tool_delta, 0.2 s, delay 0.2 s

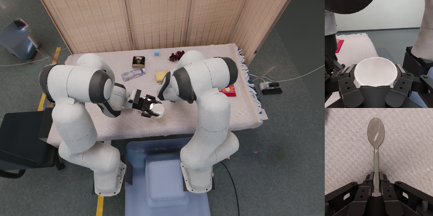R 84 1095 633, -6 100 4, 61 0 79, 9. L -25 979 501, 94 29 -16, -17 0 -99, 68. Camera 1116, 0 89 46, 100 0 0

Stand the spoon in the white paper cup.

R512492465502501510499 L510487383517501495500
